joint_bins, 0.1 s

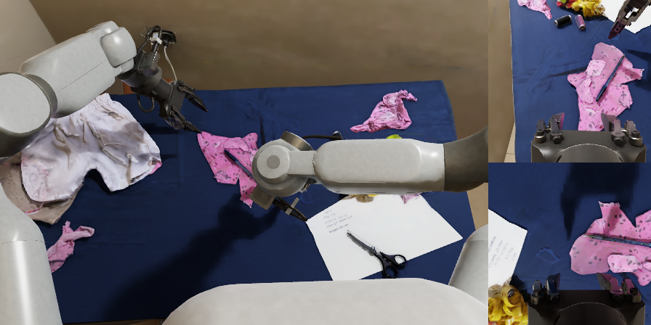R joints 16 53 -80 110 -27 -32 -76, 410 -123 71, 24 -17 -96, 60 80 1, 60. L joints 149 73 -61 -50 -74 -21 56, 550 80 92, -17 -58 -80, -97 25 3, 60. Camera 104 -4 1063, 33 -1 -95, -4 -100 0

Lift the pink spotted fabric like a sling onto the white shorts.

126 129 128 126 128 128 129 67 133 130 128 134 128 126 128 69
